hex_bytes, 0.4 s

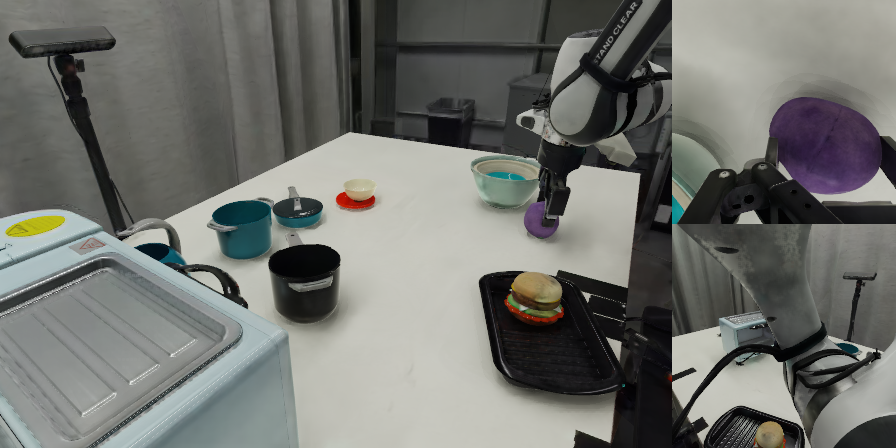R 409 399 804, 4 99 16, -22 17 -96, 72. Camera 445, -1 45 89, 100 3 0

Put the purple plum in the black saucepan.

804805800800800800362
